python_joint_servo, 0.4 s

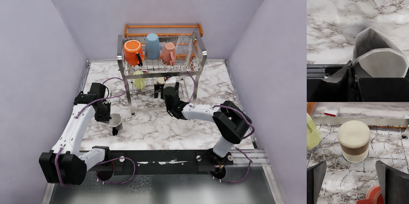R joints 46 101 52 33 36 10, 394 -29 136, 96 13 -24, 14 -99 -1, 87. L joints -5 67 57 -68 0 -7, 185 289 130, 21 -1 -98, 3 -100 2, 7. Camera -113 42 855, 49 -1 -87, -1 -100 0
right.servo_j([0.802, 1.759, 0.911, 0.574, 0.634, 0.169])
right.gripper.move(0.087)
left.servo_j([-0.081, 1.162, 1.001, -1.189, 0.009, -0.115])
left.gripper.move(0.007)

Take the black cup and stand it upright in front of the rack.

right.servo_j([0.796, 1.767, 0.919, 0.539, 0.632, 0.162])
right.gripper.move(0.088)
left.servo_j([-0.074, 1.153, 0.990, -1.214, 0.013, -0.099])
left.gripper.move(0.000)
